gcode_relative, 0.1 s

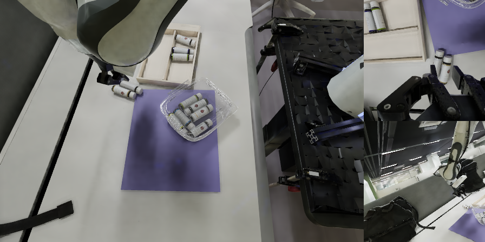R 625 -6 136, -11 -28 -95, 22 93 -30, 33. Camera 452 351 566, 3 -45 -89, -100 -7 0

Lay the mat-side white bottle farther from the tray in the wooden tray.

G91 G1 X7.7 Y3.5 Z-7.8 A-1.1 B0.2 C-0.4 S31.8
